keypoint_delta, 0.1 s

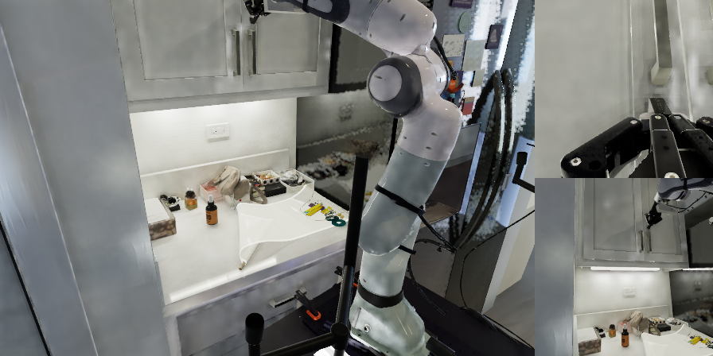R -46 -77 1182, -42 57 71, -86 -1 -51, 2. Camera 678, 0 39 92, 100 0 0

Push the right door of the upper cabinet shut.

R509509482537499523467499484
